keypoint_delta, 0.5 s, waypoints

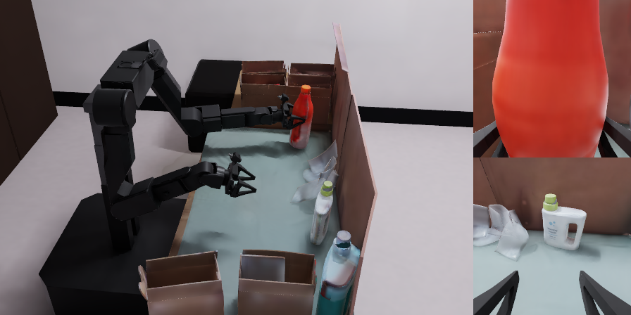R 55 1039 1358, 95 30 3, 3 2 -100, 66. L 288 1078 1902, 100 5 8, 8 2 -100, 81. Camera 1193, 0 56 83, 100 0 0

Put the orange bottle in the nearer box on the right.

R538441545475465561522466560 L446450378466475454517479369
